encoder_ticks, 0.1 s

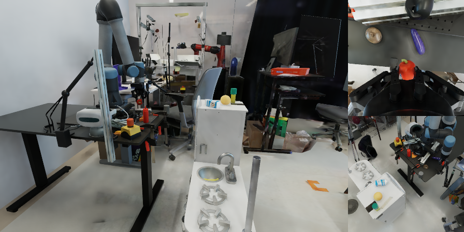R joints -139 -82 158 -165 -86 127, 92 284 627, -5 6 -100, -100 -7 5, 36. Camera 642 -1108 974, -18 93 -31, 98 19 0
466,1112,3842,165,1075,3491,36

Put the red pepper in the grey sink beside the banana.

253,854,3850,429,1068,3340,0
